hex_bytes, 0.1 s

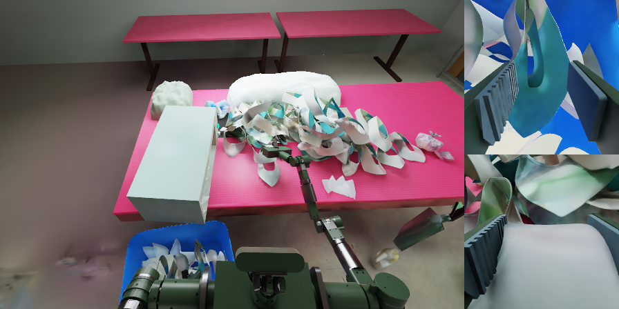R 214 1018 938, -34 46 82, 94 22 26, 59. L -196 1211 257, 23 77 60, 87 -44 23, 39. Camera 1132, -1 76 65, 100 1 0

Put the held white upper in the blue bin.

8597D6720800800800C87800800800800800800896
